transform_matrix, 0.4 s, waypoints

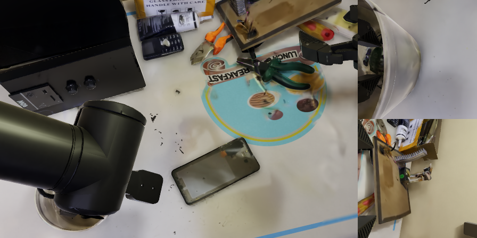R 480 -354 146, 77 19 -60, 24 -97 0, 108. L 318 173 17, 19 37 -91, -89 45 0, 50. Camera 145 4 783, 32 -8 -94, -25 -97 0
right matrix: 0.584 0.245 0.774 0.480 0.150 -0.970 0.193 -0.354 0.798 0.004 -0.603 0.146; gripper: 0.108
left matrix: -0.408 -0.893 0.189 0.318 -0.815 0.449 0.366 0.173 -0.412 -0.005 -0.911 0.017; gripper: 0.050

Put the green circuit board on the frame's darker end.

left matrix: -0.408 -0.893 0.192 0.303 -0.815 0.450 0.364 0.146 -0.411 -0.008 -0.911 0.128; gripper: 0.041
